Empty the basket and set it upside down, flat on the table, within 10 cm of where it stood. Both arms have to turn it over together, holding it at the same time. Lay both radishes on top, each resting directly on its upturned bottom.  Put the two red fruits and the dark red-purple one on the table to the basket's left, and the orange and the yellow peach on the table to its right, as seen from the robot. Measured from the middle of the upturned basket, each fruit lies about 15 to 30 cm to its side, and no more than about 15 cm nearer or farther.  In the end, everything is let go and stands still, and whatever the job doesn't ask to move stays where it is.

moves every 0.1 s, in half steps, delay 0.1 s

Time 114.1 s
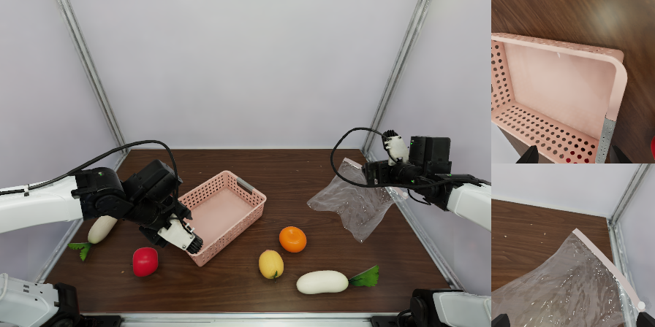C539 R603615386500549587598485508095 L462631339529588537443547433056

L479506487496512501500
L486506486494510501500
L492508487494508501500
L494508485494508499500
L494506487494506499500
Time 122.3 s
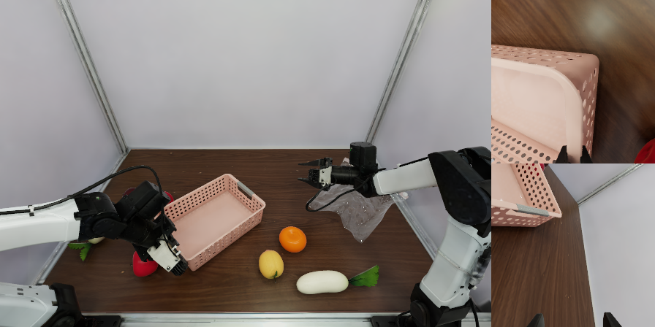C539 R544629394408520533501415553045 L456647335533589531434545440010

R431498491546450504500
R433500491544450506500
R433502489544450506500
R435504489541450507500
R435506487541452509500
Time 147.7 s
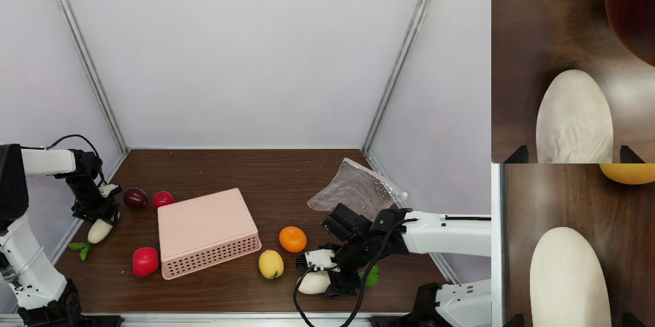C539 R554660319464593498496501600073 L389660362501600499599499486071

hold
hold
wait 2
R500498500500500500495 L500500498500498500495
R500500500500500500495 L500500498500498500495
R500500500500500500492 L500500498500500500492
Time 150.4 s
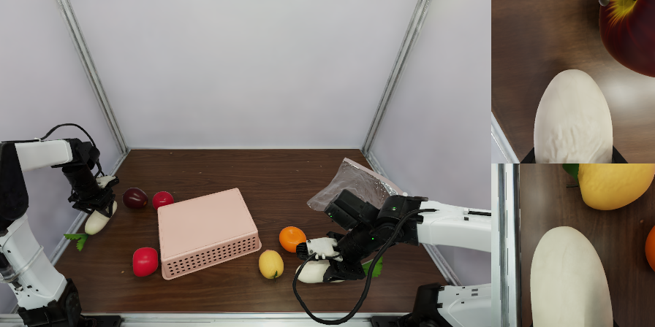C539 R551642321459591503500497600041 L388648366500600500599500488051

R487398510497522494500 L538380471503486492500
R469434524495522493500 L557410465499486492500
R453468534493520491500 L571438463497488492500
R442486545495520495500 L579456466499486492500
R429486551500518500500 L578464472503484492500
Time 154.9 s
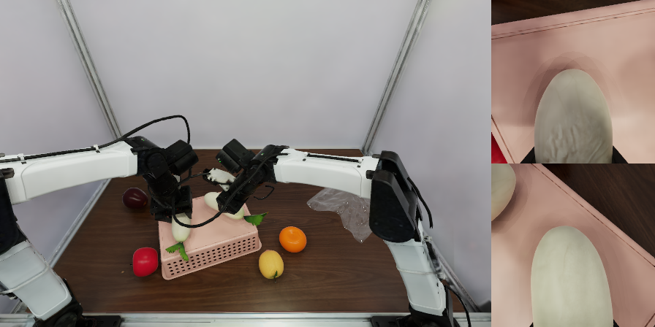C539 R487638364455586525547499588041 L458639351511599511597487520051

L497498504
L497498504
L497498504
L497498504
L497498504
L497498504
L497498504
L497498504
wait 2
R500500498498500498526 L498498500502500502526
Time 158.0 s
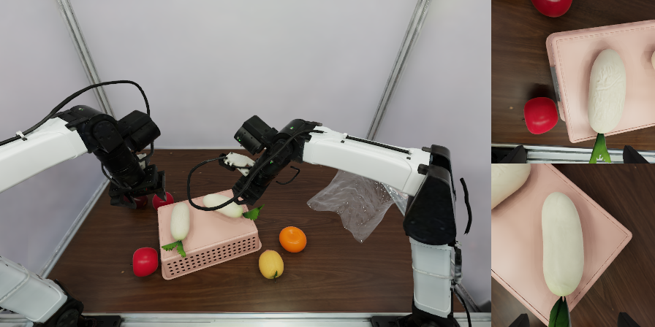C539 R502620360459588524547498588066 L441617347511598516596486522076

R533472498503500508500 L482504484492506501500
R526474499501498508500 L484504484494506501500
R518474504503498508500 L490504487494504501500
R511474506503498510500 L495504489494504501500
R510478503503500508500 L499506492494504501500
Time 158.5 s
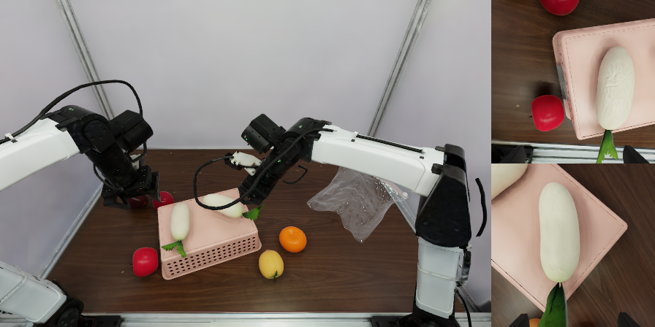C539 R505619359459588524547498588066 L439616346511598515597486522076

R510478503503500508500 L499506492494504501500
R510476503503500508500 L499506494494504501500
R507476505503500508500 L499506494494504501500
R501482504501500506500 L501506496
R498494502 L500504498
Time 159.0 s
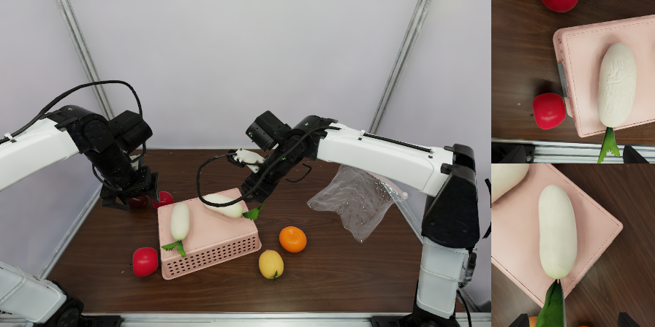C539 R507616360456586526547498588066 L438616345511598514597486521076

R496506499 L502504500
R498508500 L502504502
R498508500 L502504502
R498508500
R498508500
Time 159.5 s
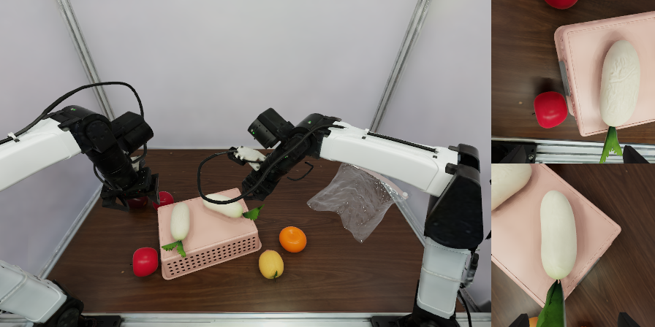C539 R507616360455586525547499588066 L438617345510599512597487520076

R498506500
R498508500
R498506500
R500506502
R500506502
R500506502
R500504500
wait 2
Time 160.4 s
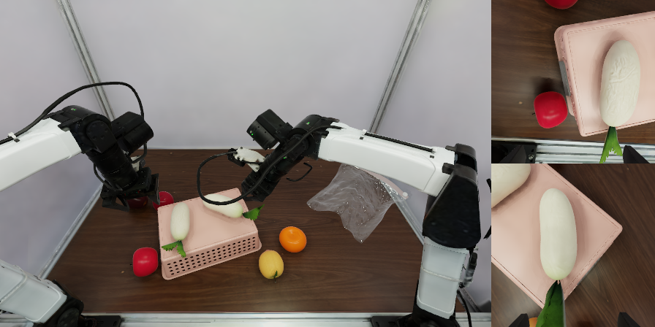C539 R506617360456586525547499588066 L438617345510599512597487520076

hold
hold
hold
hold
hold
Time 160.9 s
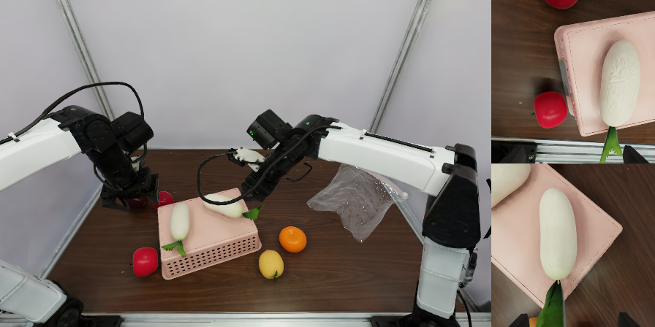C539 R506617360456586525547499588066 L438617345510599512597487520076

hold
hold
hold
hold
hold
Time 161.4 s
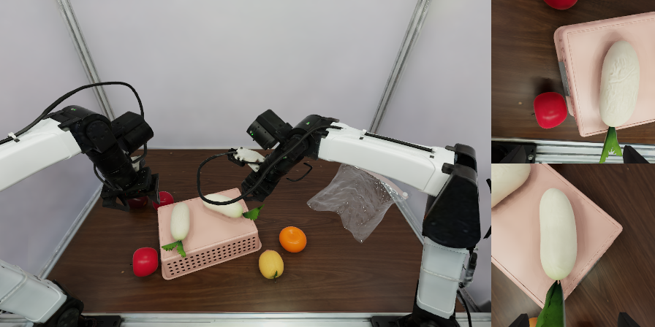C539 R506617360456586525547499588066 L439617345511599512597487520076

hold
hold
hold
hold
hold
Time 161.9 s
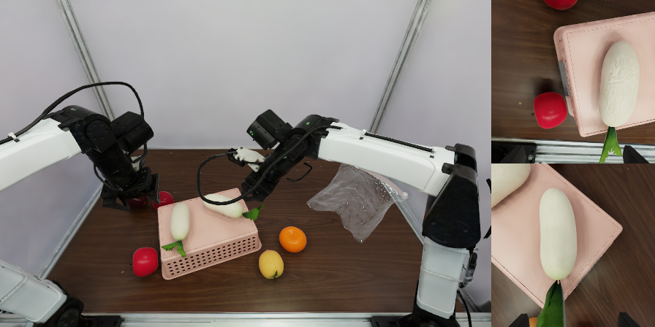C539 R506617360456586525547499588066 L439617345511599512597487520076

done
